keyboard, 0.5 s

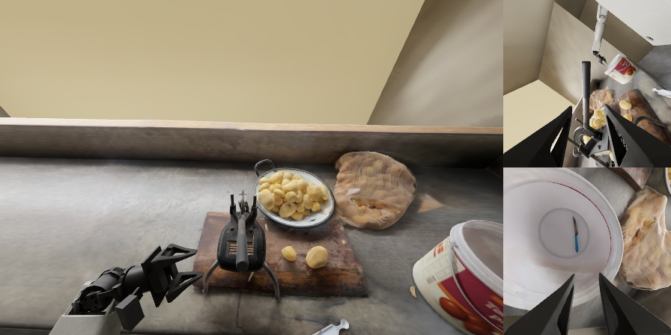R 818 461 249, -9 98 17, -31 -19 93, 37. L -127 406 154, 96 -21 16, 26 81 -53, 51. Base. Camera 810, 0 62 79, 100 -1 0

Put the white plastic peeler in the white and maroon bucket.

R> a130 f3 s56 k4 q1 j1
